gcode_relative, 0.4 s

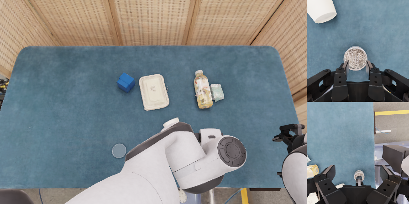R 334 -358 299, -2 0 -100, -100 1 2, 85. L 323 -187 83, 0 -1 -100, 8 -100 1, 33. Camera 256 -14 853, 36 3 -93, 8 -100 0

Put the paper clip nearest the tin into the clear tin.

T2 G91 G1 X-0.2 Y0.0 Z71.7 A0.2 B0.1 C0.1 S85.0
